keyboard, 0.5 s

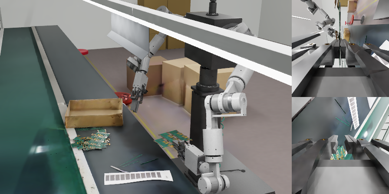R -64 713 1764, -22 79 -58, -36 -62 -70, 18. L 137 745 1411, -43 0 90, 1 100 0, 2. Camera 917, 0 34 94, 100 0 0

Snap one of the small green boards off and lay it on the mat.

R> z2 L> a103 f21 w116 i12 q17 l4 x2
